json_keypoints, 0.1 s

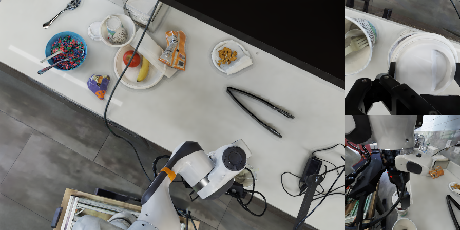R 336 -297 141, 1 1 -100, -3 100 1, 78. Camera 230 -147 1392, 19 4 -98, 23 -97 1
{"arm": {"points": [334.2, -297.7, 260.7, 337.0, -345.8, 140.4, 334.2, -247.6, 141.1]}}

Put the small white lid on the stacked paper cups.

{"arm": {"points": [335.8, -302.2, 251.7, 336.8, -331.4, 131.6, 335.3, -272.4, 131.7]}}
